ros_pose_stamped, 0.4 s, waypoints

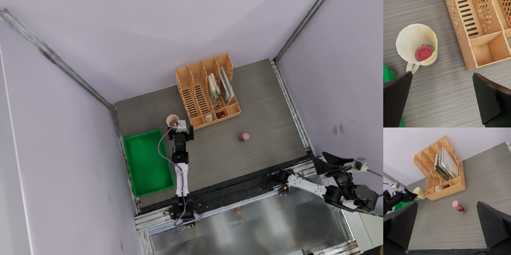R 88 -356 482, 100 8 -6, 3 -85 -52, 89. L 452 190 159, 82 -24 -51, -26 -96 3, 89. Camera 175 221 1534, 19 -6 -98, -30 -95 0
right_pose: {position: {x: 0.0884, y: -0.3561, z: 0.4817}, orientation: {x: -0.709, y: 0.170, z: -0.651, w: 0.209}}
right_gripper: {position: 0.0894}
left_pose: {position: {x: 0.4522, y: 0.1904, z: 0.1593}, orientation: {x: 0.863, y: -0.107, z: 0.487, w: 0.080}}
left_gripper: {position: 0.0894}

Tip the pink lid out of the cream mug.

right_pose: {position: {x: 0.0884, y: -0.3561, z: 0.4817}, orientation: {x: -0.709, y: 0.170, z: -0.652, w: 0.209}}
left_pose: {position: {x: 0.4769, y: 0.2433, z: 0.0980}, orientation: {x: 0.873, y: -0.099, z: 0.475, w: 0.055}}
